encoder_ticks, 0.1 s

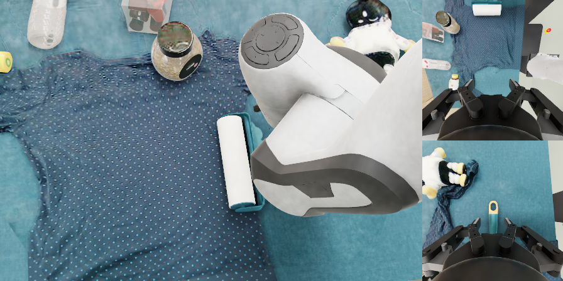R joints 28 1 -13 -156 -32 148 87, 373 -185 78, 2 -29 -96, -100 -3 -1, 59. L joints 0 -40 1 -153 0 113 44, 330 254 307, -1 -2 -100, -100 -4 1, 85. Camera 78 -3 848, 37 -3 -93, -8 -100 0
2372,2057,1895,277,1680,3738,3039,59,2047,1591,2059,304,2043,3328,2549,85

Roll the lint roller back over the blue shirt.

2364,1951,1895,269,1715,3643,2977,59,2047,1591,2059,304,2043,3328,2549,85
